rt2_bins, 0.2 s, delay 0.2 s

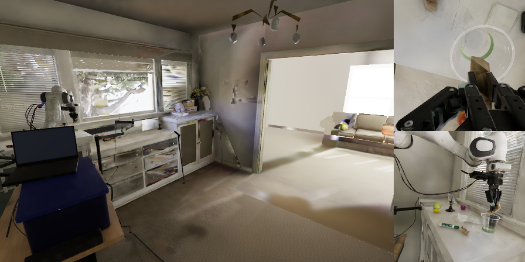R 614 -192 155, 4 -9 -100, 87 48 -1, 18. Camera -2048 -81 601, 79 -56 -25, -58 -82 0

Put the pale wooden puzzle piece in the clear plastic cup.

0 130 129 128 125 127 128 255
